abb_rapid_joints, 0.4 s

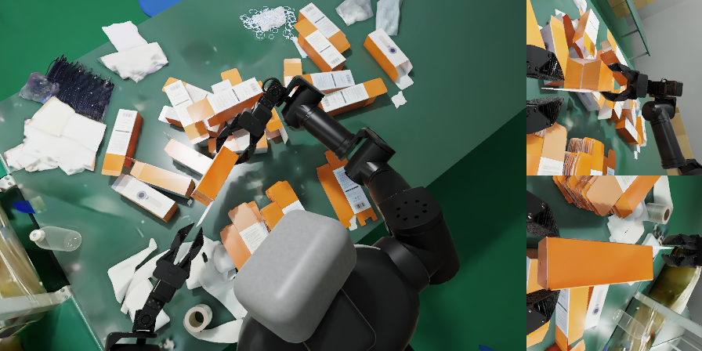R joints -40 -25 28 -59 -4 -30 90, 473 -80 157, -15 84 -52, 85 38 36, 60. L joints 38 60 2 -131 21 -6 -22, 333 114 205, 49 -83 -27, -86 -42 -28, 18. Camera 133 29 1091, 23 -17 -96, -59 -81 0
T_ROB_R: MoveAbsJ [-40.1,-24.9,27.7,-59.0,-4.3,-30.5,90.2], vmax, fine, tool0;
T_ROB_R: g_MoveTo 60.2;
T_ROB_L: MoveAbsJ [38.1,60.1,2.2,-130.6,21.4,-6.5,-22.2], vmax, fine, tool0;
T_ROB_L: g_MoveTo 18.1;

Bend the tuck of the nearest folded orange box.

T_ROB_R: g_MoveTo 45.5;
T_ROB_L: MoveAbsJ [32.7,59.6,-2.9,-129.8,15.8,-6.5,-21.0], vmax, fine, tool0;
T_ROB_L: g_MoveTo 11.9;
